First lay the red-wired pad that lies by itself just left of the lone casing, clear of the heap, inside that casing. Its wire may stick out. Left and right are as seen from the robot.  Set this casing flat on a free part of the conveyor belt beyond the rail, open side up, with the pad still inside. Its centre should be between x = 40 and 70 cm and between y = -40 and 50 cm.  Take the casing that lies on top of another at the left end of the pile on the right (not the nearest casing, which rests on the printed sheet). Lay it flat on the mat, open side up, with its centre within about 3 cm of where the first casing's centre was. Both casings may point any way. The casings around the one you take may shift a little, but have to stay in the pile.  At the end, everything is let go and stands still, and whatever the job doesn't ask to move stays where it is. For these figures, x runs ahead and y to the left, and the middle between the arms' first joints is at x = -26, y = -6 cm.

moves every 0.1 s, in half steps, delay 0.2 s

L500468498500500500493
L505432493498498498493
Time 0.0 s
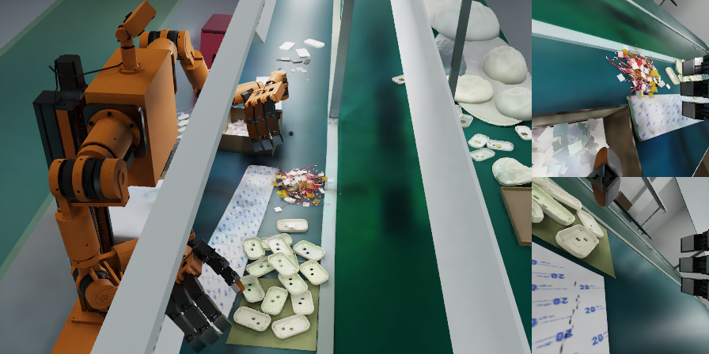C535 R471795534578562490539465585114e376793560 L495796747527596496555482418121e442780787

L511438487
L512454481498496498500
L517468456504490500500e495506492
L522478431506486497500e488514481
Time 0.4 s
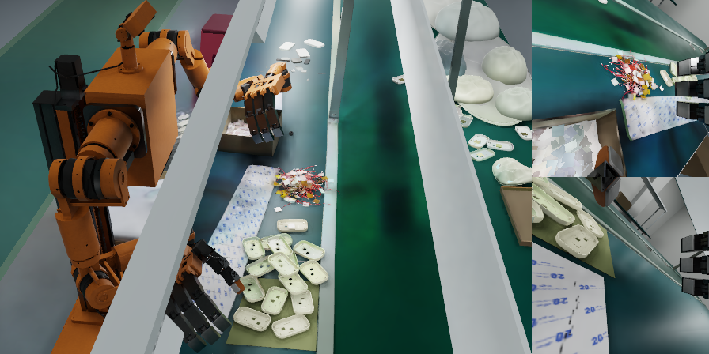C535 R471795534578562490539465585114e376793560 L494787746526597497555483418114e443780787

L527484415506480497500
L530486404508478499500
L530488404506478499486
L528492408502478500486
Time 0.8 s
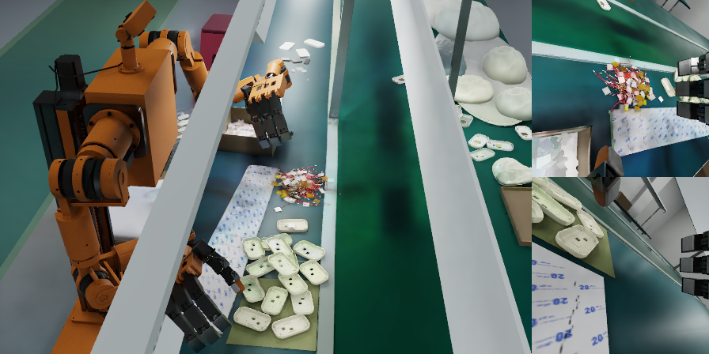C535 R471795534578562490539465585114e376793560 L499783728526596508565488425114e441783781

L526504407500480502489
L526510405496482502486
L524520407497482506489
L522526405497482508486
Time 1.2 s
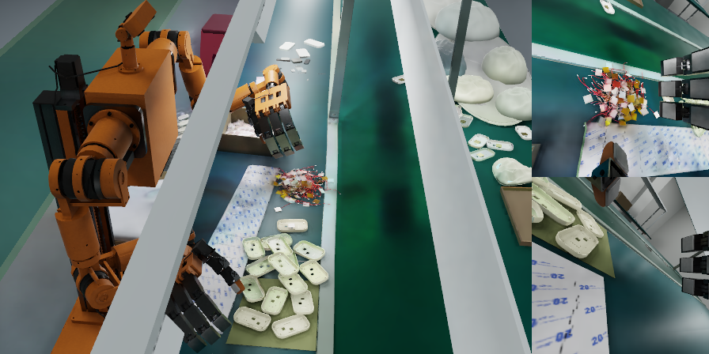C535 R471795534578562490539465585114e376793560 L503784711524596513574491433086e438787771

L516530412497480506488
L511530418497478506486
L501534423497474508500
L498536426493472509500
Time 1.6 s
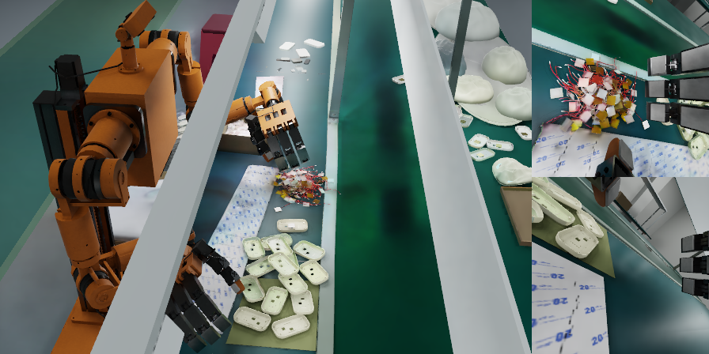C535 R471795534578562490539465585114e376793560 L506791690516598515584494446059e430792756

L496540430489470507500
L495540434489468507500
L496534446491472507500
L497528458491478505500
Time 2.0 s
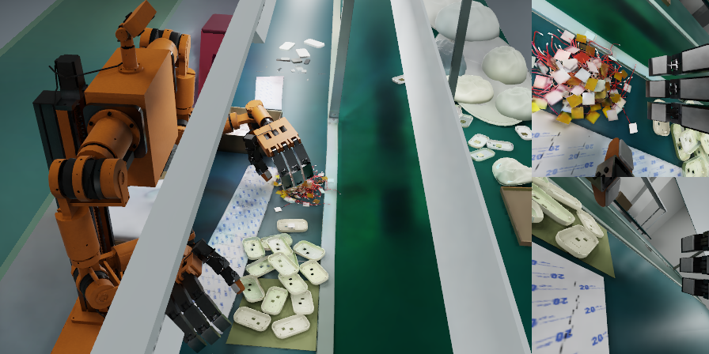C535 R471795534578562490539465585114e376793560 L505799676509599513592496462058e416793744

L502514478494488503500
L503500494
L506496499
L506496499
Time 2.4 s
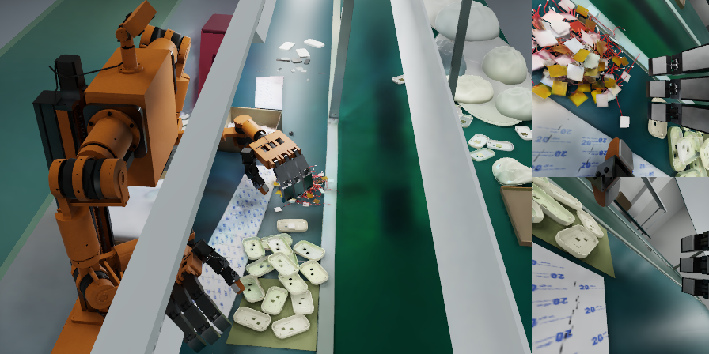C535 R471795534578562490539465585114e376793560 L503804669505599510596498473058e404792734

L506496501
L504498502
hold
hold
hold
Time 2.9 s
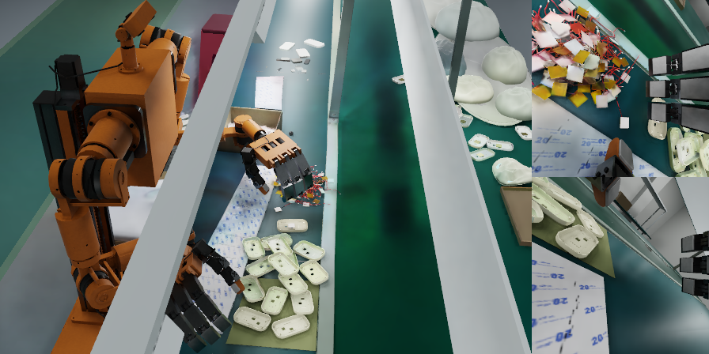C535 R471795534578562490539465585114e376793560 L504804669505599509596498474058e406792735

hold
L504514500498508500500
L508530501498516500500
L508536501498518500500
L508534501500518500500
L504518502500510500500
hold
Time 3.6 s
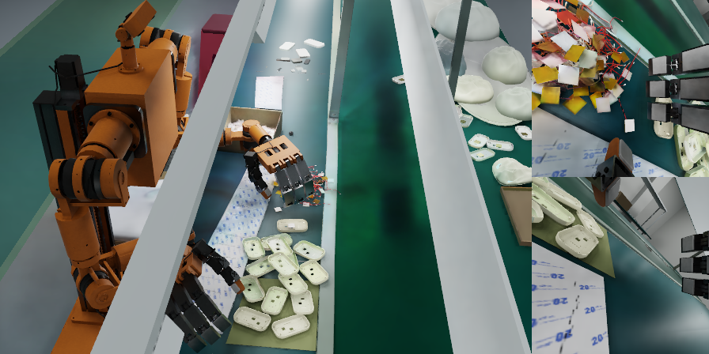C535 R471795534578562490539465585114e376793560 L506810669506600508593498464058e411793737

hold
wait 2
L500510486504500498489
L503522472506500497489
L502520482
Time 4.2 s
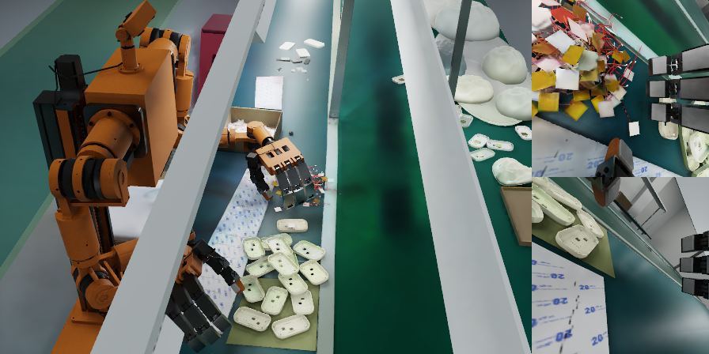C535 R471795534578562490539465585114e376793560 L507812668507599509592497462045e414793738

L500516496
L500510500
L500508500
L501508494500500498496
